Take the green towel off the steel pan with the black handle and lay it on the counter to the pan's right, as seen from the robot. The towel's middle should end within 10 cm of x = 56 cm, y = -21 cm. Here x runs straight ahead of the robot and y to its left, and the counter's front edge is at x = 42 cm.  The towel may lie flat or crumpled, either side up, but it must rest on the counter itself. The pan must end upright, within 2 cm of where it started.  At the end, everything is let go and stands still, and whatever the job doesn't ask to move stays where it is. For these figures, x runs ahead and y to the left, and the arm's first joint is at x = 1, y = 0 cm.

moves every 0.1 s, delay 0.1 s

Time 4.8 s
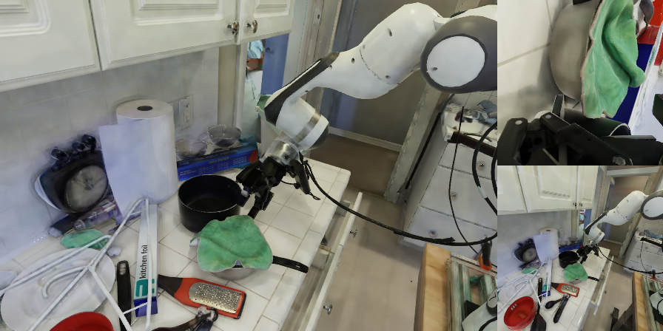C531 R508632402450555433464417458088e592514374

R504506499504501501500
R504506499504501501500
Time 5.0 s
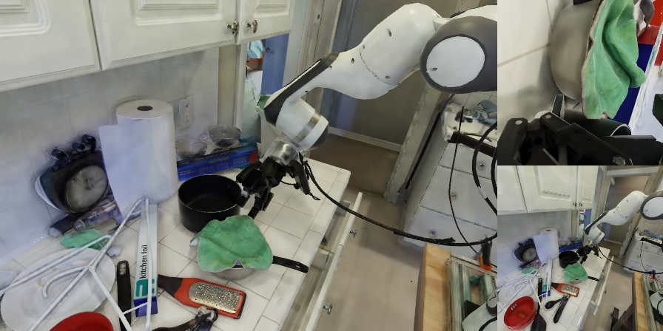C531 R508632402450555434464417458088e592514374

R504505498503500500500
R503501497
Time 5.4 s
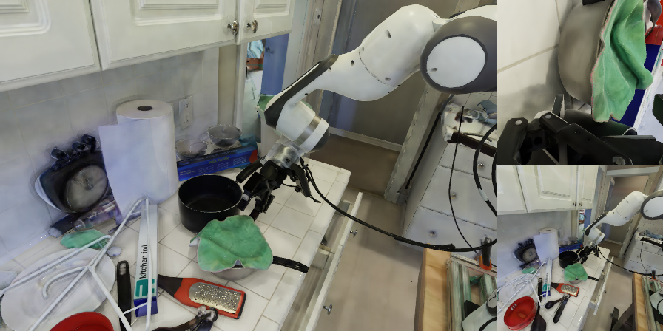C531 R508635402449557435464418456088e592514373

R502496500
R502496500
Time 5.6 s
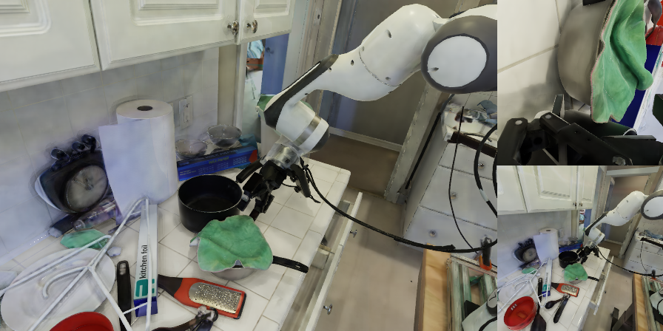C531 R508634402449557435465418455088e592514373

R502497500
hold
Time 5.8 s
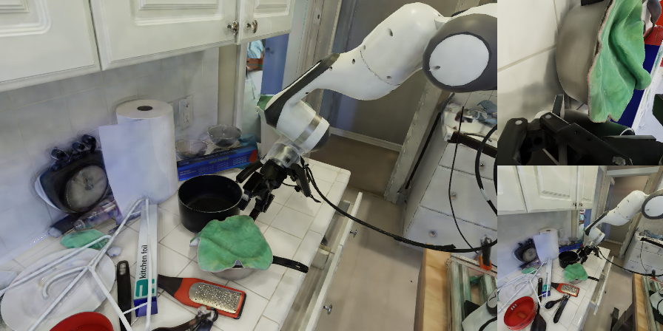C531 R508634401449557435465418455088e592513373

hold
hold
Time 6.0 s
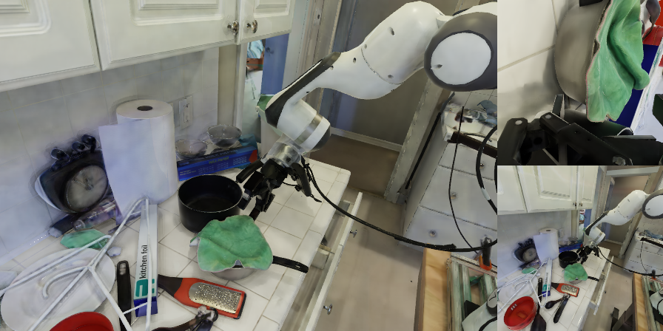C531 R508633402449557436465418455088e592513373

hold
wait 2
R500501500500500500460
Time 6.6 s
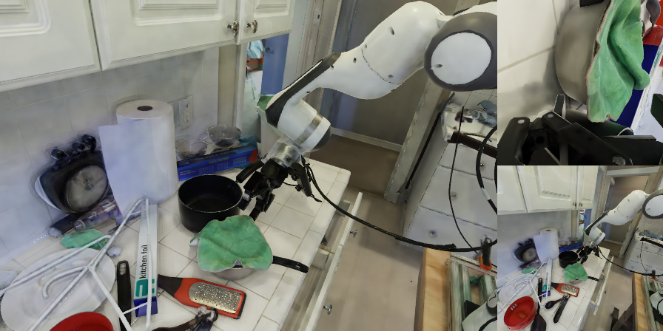C531 R509633402449557436465418455081e592513373

R500501500500500500460
R500501500500500500460
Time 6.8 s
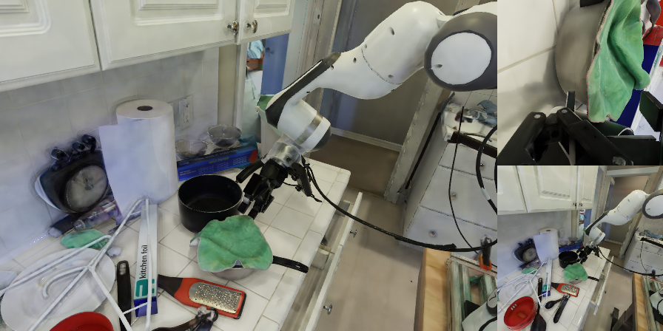C531 R509633402449557436464418455063e592513373

R499501500500500500460
R499501500500500500460
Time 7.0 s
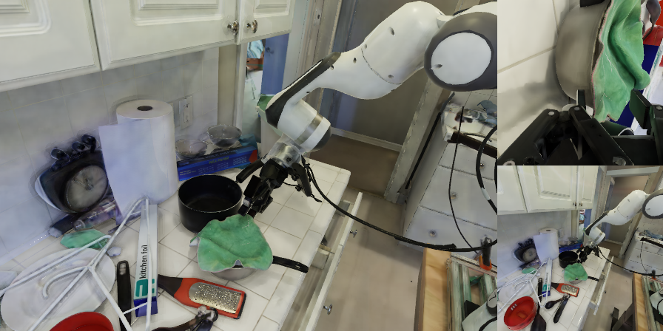C531 R509633402449557436464418455045e592513373

R499501500500500500460
R499501501500500500469
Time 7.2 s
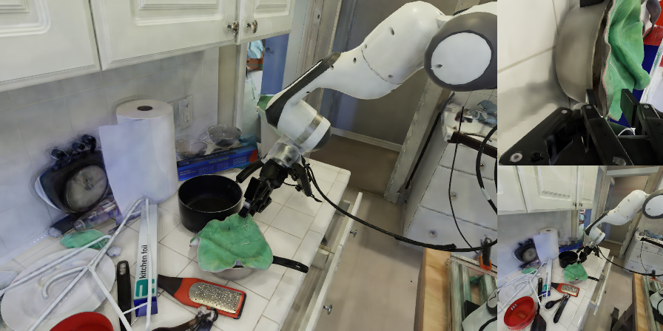C531 R509633401449557436464418455027e592513373

R500501501500500500478
R500501501500500500487
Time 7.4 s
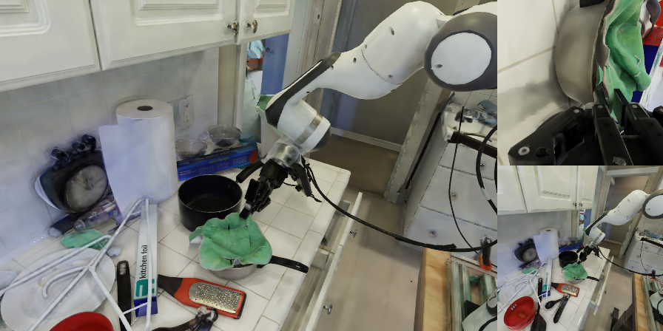C531 R509633401449557436465418455012e592513373

R500501501500500500490
R500501501500500500490
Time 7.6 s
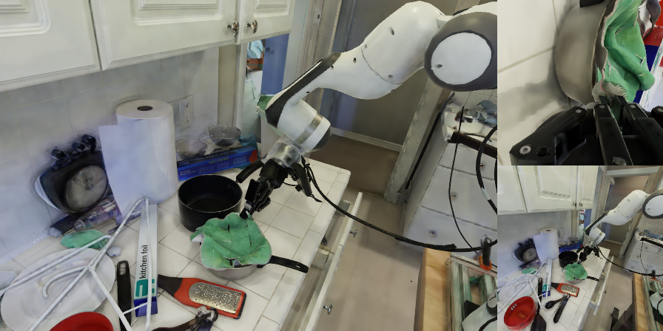C531 R509633401449557436464418455011e592513373

R500501501500500500490
hold
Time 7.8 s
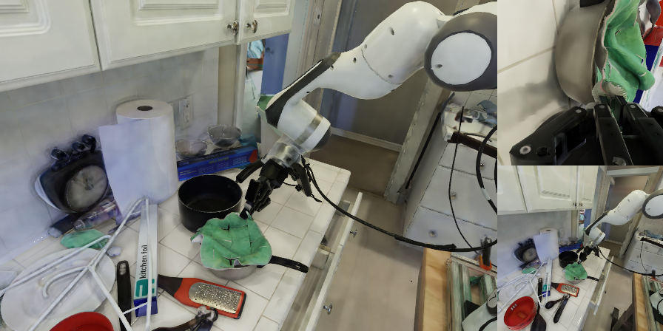C531 R509633401449557436464418455011e592513373

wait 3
R500491500500501500490
R500480498500502500490
R500461496500505500490
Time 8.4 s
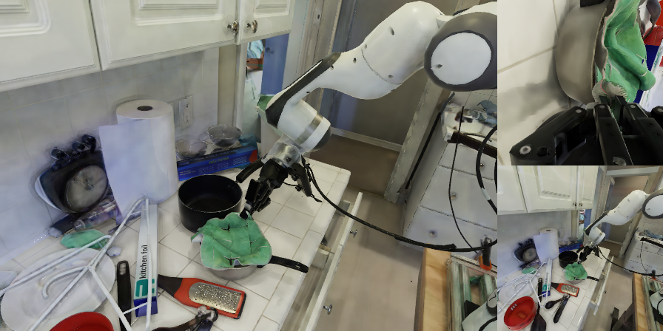C531 R509633402449557436464418455011e592513373

R501443492500507500490
R503427487500510500490
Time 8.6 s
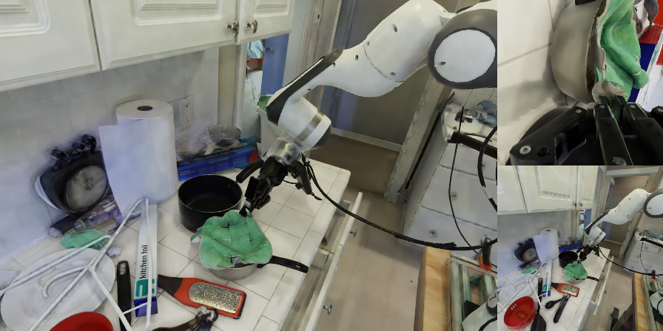C531 R508630402448557436465418455011e594511372

R506418483500511499490
R509415478499512499490
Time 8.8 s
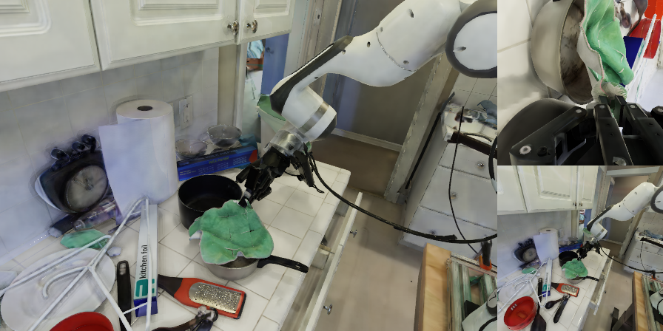C531 R507621402445557439463418456011e598505368

R511416475499512499490
R514422473499511498490
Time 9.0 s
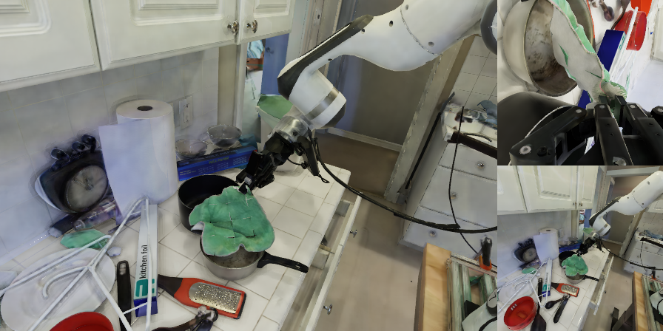C531 R507609400442557442461418458011e604499363

R515428473499510498490
R515451478499507498490
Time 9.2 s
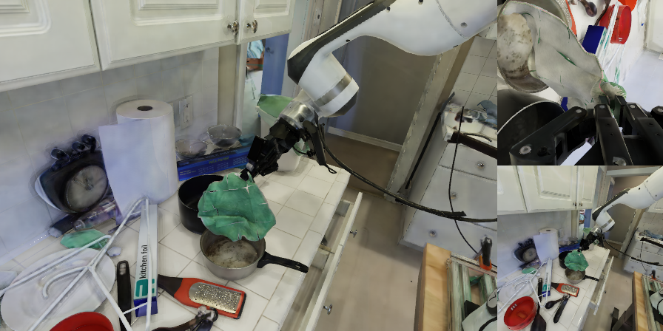C531 R507598398438556445460417461011e611493358

R513472484499504498490
R512489489499502497490
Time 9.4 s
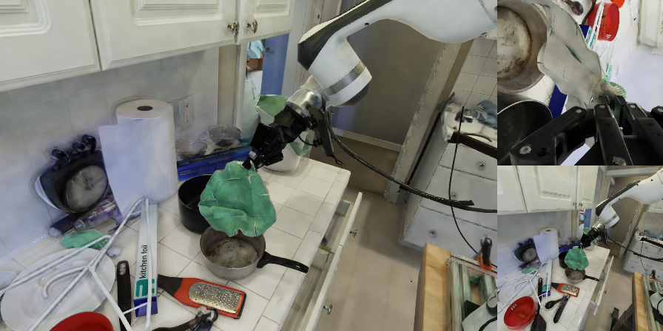C531 R508589395436556447459417462011e617489354

R509499493499501497490
R506501495500500497490
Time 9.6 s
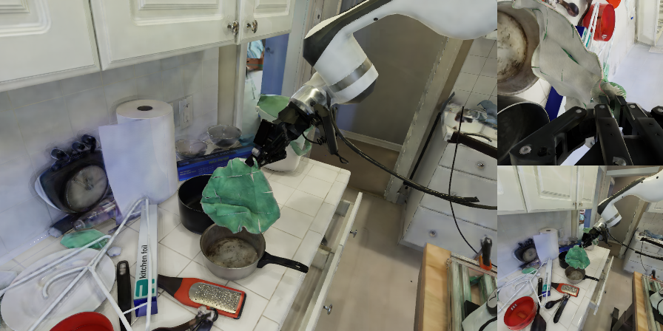C531 R509588394435555447459417463011e619488353

R505499496500500497490
R503497497
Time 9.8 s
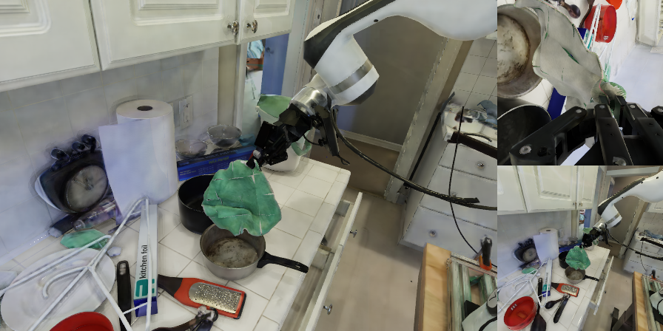C531 R510589394436556447458417463011e619488353

R502496497
R501496498
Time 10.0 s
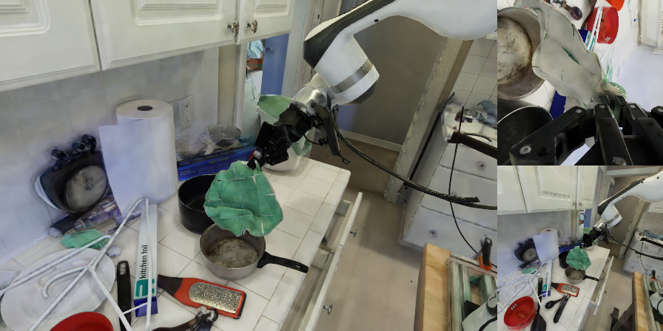C531 R510589393437557447457418463011e620488352

R501498498
hold
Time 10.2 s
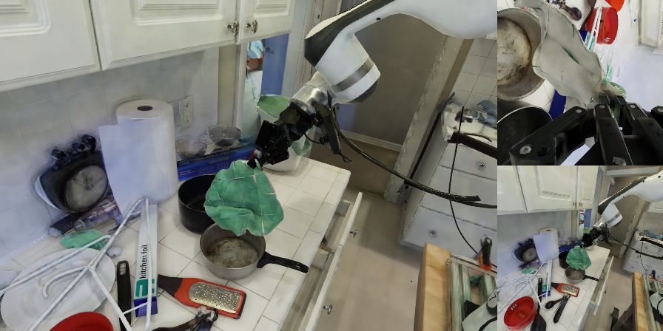C531 R510588393437557447456418463011e620488352

hold
hold
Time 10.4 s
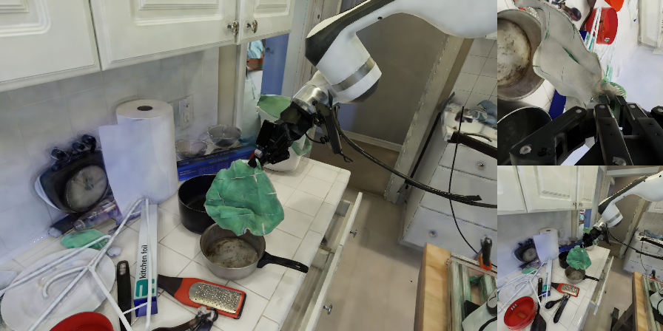C531 R511588393437557447456418463011e621488352

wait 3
R510500511500501500490
R520500521500503500490
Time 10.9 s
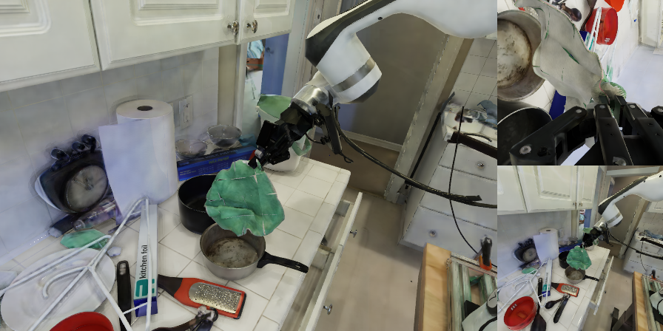C531 R511588393437557447456418463011e621488352

R538500537499505501490
R552499548499506502490
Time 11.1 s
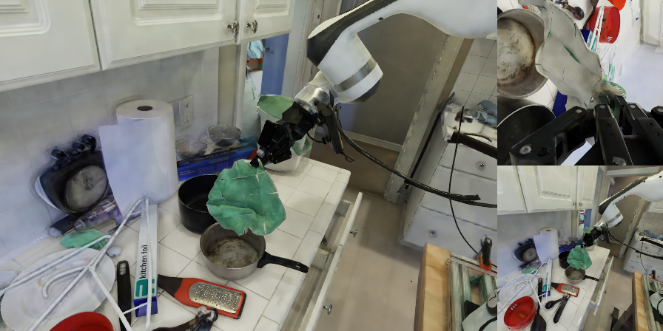C531 R513589396437558449455419464010e621487352

R561498554498506503490
R565498555498506504490
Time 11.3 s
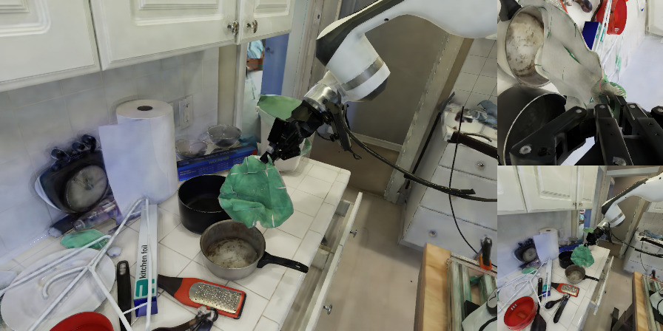C531 R520589404435559452453419466010e623487353

R560509553498506504490
R555522551499505504490
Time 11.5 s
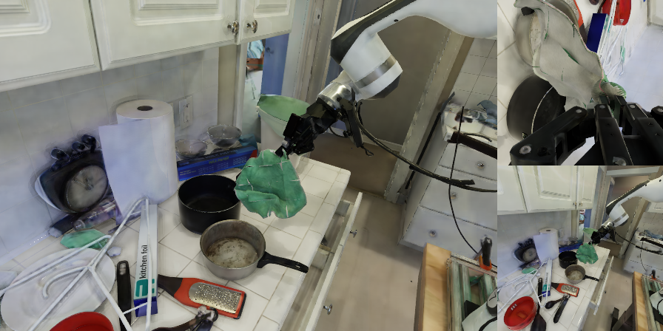C531 R530590413432558455452418469010e625487355

R543541546499505504490
R534558544498504503490
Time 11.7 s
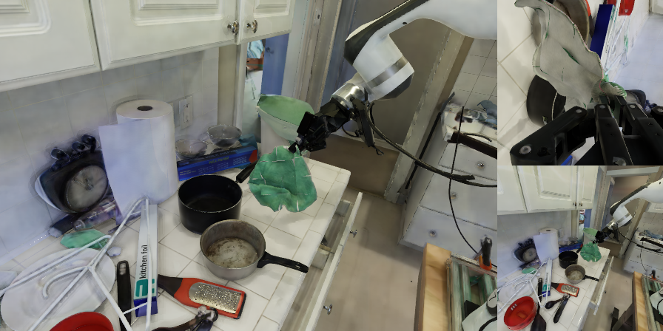C531 R539592421429557458451418471010e626488357

R526566544498503503490
R522569548498502504490
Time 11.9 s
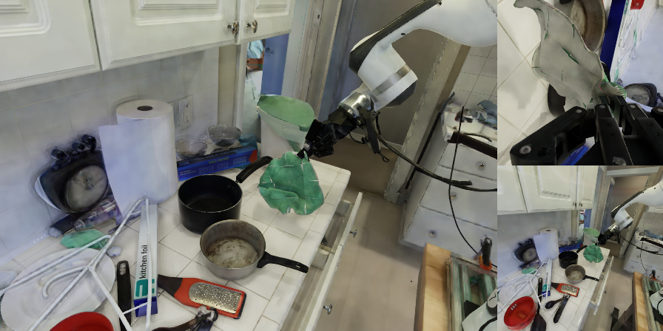C531 R545600426428557460450418473010e624490362

R523565555499501504490
R526562560499500505490
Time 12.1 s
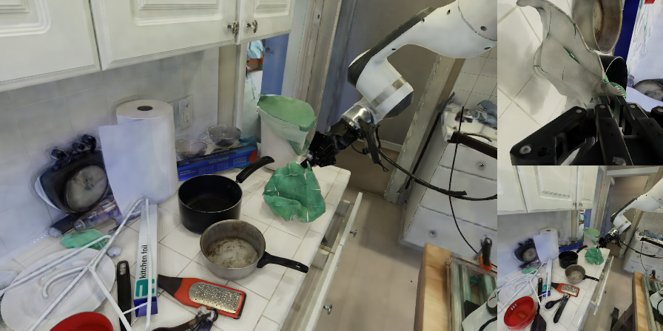C531 R550610431428557461449418474010e619494369

R526555560500499505490
R526549558500498505490
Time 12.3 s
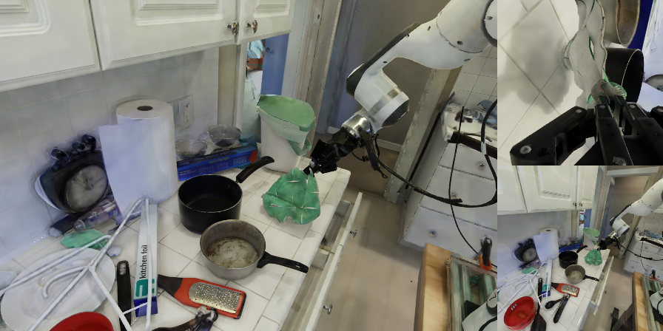C531 R555619439428557461448418475010e616500376

R521542551500498505490
R517536545500498505490
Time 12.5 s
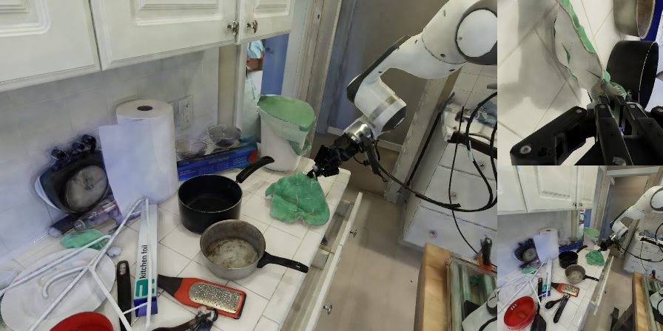C531 R560626446428557461448418475010e614506384

R511529537500498505490
R508523531500498505490
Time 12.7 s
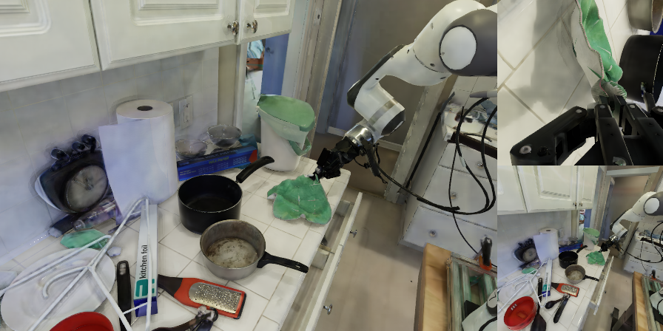C531 R564632451428557461448418475010e613511389

R502515522500498505490
R498508515500499506490
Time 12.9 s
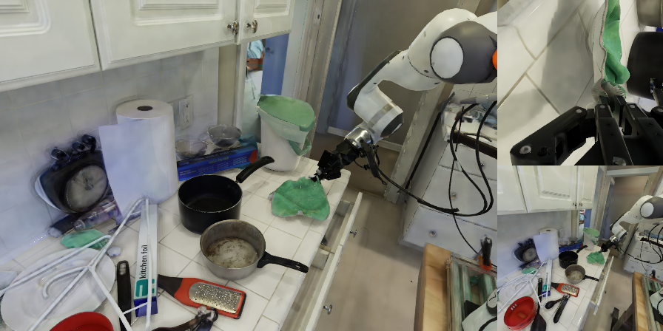C531 R566635455428558461448418475010e613515392

R495503510501499506490
R495501508501499506490
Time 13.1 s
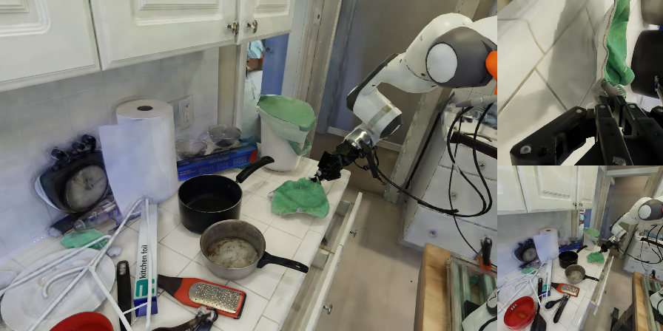C531 R566636456428558461448418475010e613517393

R495500507501499506490
R495500507500499505490
